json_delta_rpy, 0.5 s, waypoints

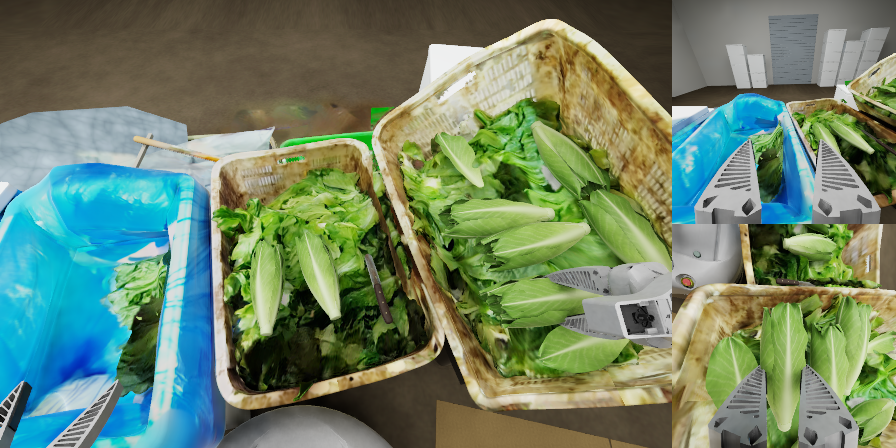R 466 -478 542, 38 5 -92, 92 12 38, 61. L 339 271 570, 92 1 -40, 0 -100 -2, 113. Camera 295 -89 1046, 55 -2 -84, -2 -100 1

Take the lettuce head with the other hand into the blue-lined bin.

{"right": {"position": {"x": 19.7, "y": 7.7, "z": 61.6}, "rotation": {"roll": 2.5, "pitch": -6.2, "yaw": 3.7}, "grip": 0.49}, "left": {"position": {"x": 46.3, "y": -0.3, "z": 5.7}, "rotation": {"roll": 0.1, "pitch": 0.3, "yaw": -5.2}, "grip": 0.83}}
